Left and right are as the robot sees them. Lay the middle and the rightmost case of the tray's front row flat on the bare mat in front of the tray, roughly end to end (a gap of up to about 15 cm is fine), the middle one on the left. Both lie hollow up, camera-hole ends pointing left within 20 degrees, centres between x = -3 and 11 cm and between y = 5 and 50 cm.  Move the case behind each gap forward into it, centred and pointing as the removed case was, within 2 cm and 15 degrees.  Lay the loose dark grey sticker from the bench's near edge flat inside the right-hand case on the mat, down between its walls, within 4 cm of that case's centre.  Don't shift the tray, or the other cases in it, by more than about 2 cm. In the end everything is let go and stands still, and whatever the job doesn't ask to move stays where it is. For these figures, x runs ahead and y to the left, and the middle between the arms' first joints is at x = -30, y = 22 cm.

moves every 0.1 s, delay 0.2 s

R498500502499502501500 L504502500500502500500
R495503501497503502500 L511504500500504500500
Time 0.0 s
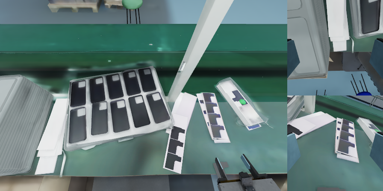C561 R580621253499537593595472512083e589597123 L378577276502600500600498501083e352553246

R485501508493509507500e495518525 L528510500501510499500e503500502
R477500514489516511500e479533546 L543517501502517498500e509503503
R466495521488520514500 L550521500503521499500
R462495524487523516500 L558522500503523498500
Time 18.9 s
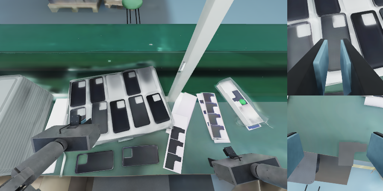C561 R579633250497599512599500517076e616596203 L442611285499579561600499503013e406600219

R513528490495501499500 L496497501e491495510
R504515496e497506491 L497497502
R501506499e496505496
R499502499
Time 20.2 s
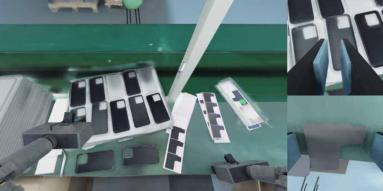C561 R588651243501600501599499515082e619598192 L438609285500581559600500501013e403598222

hold
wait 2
R500501501500500500496
R500502501
R500502501500500501493
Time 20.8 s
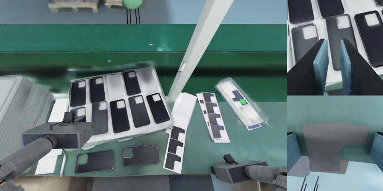C561 R588652243501600501599499515081e619598191 L438609285500581559600500501013e403598222

R500502501499500502494
hold
hold
hold
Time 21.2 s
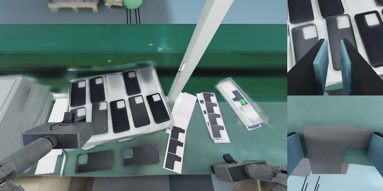C561 R588652243499600501599501515075e619598191 L438609285500581559600500501013e403598222

hold
R500501500
R500502500
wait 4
R501502500501499498500
R501503500501499497500
R500502500
R500500500500500500500
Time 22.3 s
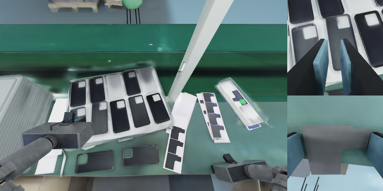C561 R588652243500600501599500516074e619598191 L438609285500581559600500501013e403598222

R500500500500500500500
R497502498
R499498499
hold
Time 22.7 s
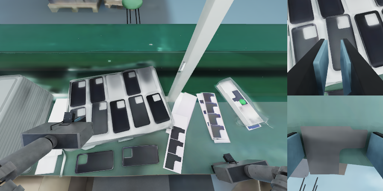C561 R588652244501600502599498516074e619598191 L438609285500581559600500501013e403598222

hold
hold
hold
R499501500
R499502500
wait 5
R500501500
R500502500
hold
R500501500
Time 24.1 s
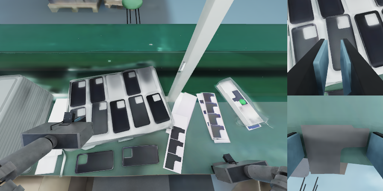C561 R588652244501600502599498516074e619598191 L438609285500581559600500501013e403598222

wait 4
R500501500500501501500
hold
R500501500499501501495
R500501500499501501495
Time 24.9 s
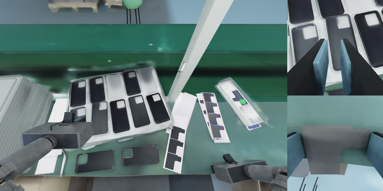C561 R588652244501600502599499516074e619598191 L438609285500581559600500501013e403598222

R501501500500500500495
R501501500500500500495
R498501499500500500495
R499499499500499500495
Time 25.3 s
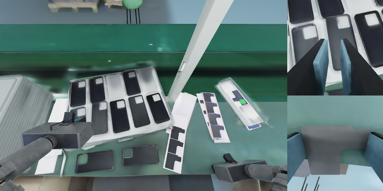C561 R588652244500600501599500515068e619598191 L438609285500581559600500501013e403598222

R497499499500499500495
R499499500500500500495
R500500500500500500495
R500500500500500500495
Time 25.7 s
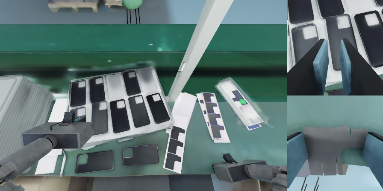C561 R588652244500600501599500515063e619598191 L438609285500581559600500501013e403598222

R500500500500500500495
R500500500500500500495
R500500500500500500495
R500500500500500500495
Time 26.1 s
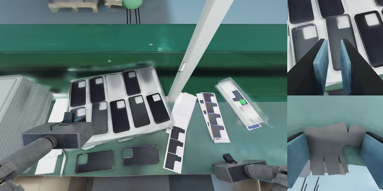C561 R588652244500600501599500515059e619598191 L438609285500581559600500501013e403598222

R500500500500500500495
hold
hold
hold
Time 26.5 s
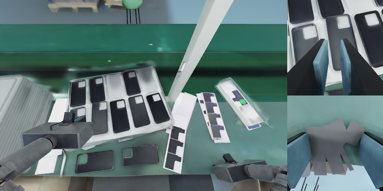C561 R588652244500600501599500515054e619598191 L438609285500581559600500501013e403598222

hold
R500497500500500500495
R500495500500500500507
R500488500
R500482500500500500507
R500486501
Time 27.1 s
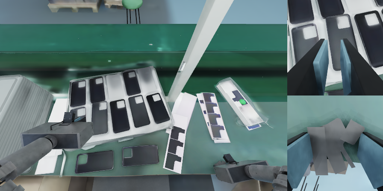C561 R588651243500600501599500516052e619598192 L438609285500581559600500501013e403598222

R500491501
R500496500
hold
hold
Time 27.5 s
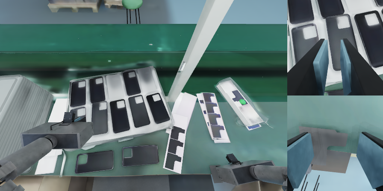C561 R587646243499600501599500516050e619597194 L438609285500581559600500501013e403598222

hold
hold
R499500497500501500490
R498501494
R494503482500504500484
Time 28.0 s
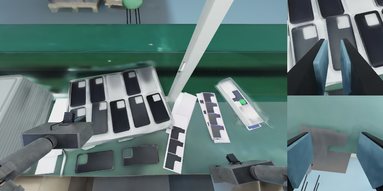C561 R587645243499600501599500515048e619597193 L438609285500581559600500501013e403598222

R490504471500507500487
R488505464499507500483
R487505461499507501487
R490505471499505501490e489511474
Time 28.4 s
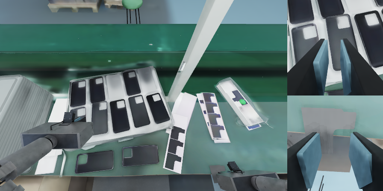C561 R585646235500600501600500507028e619599187 L438609285500581559600500501013e403598222

R494504481499504500493e488510481
R496505491
R499508497
R500511499
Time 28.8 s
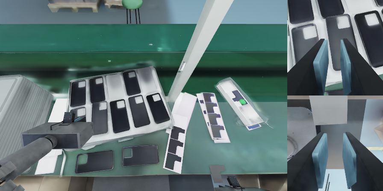C561 R582648224500600500600500500016e616603178 L438609285500581559600500501013e403598222

R500513499
R500510499
R500506499e493505493
R500502500e493505495
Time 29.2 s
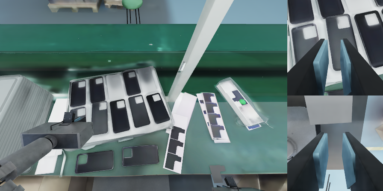C561 R581652224500600500600500499016e615603176 L438609285500581559600500501013e403598222

hold
hold
hold
R500500501
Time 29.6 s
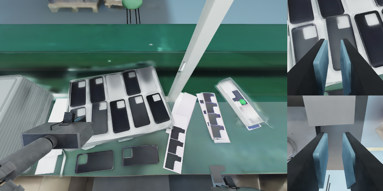C561 R581654224499600501600501500016e614604175 L438609285500581559600500501013e403598222

hold
R501500505
R500500509
R500500512
R500500513e492504508
R500500513e491505508
R499500513
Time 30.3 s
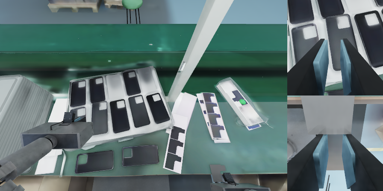C561 R581654227500600500600500500016e613605178 L438609285500581559600500501013e403598222

R500500510
R500499508
R500499505
hold
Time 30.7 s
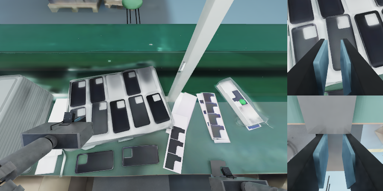C561 R582654232500600500600500500016e611606181 L438609285500581559600500501013e403598222

R500497498
R500495496e495503496
R499481498e492504505
R499468500
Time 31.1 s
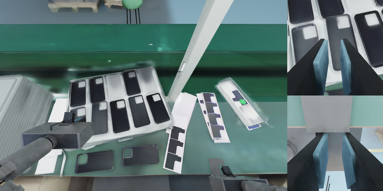C561 R582653232500600500600500500016e610606183 L438609285500581559600500501013e403598222

R500478508501500501510
R501493512501500500510
R502499515501500500523
R503501519500500500519
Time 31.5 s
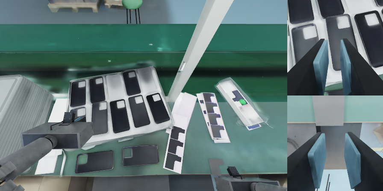C561 R582644233500600500600500499023e608606187 L438609285500581559600500501013e403598222

R504502521500500500527e494499515
R503502522500500500520e494499514
R502502520500500500523
R503502518500500500515
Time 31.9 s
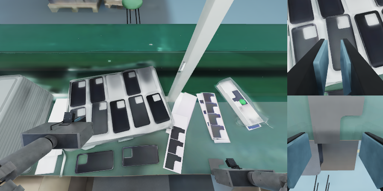C561 R584645240500600500600500500060e607605192 L438609285500581559600500501013e403598222

R502501511500500500509
R501500506
R500500503
hold
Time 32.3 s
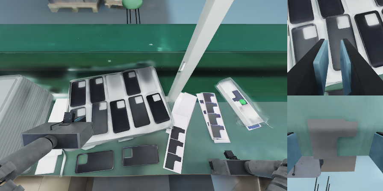C561 R585646246500600500600500499081e607604197 L438609285500581559600500501013e403598222

hold
hold
R499506500
R497512500
R498513499
